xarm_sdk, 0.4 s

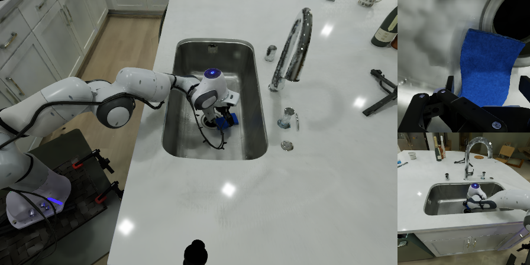R 831 -88 -222, 25 -13 -96, 26 96 -6, 88. Camera 242 -605 744, 36 46 -81, 79 -61 0
arm.set_servo_cartesian([830.7, -88.5, -222.0, -176.4, 15.9, 165.9])
arm.set_gripper_position(850)

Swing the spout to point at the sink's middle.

arm.set_servo_cartesian([818.4, -81.6, -174.2, -176.4, 16.1, 165.9])
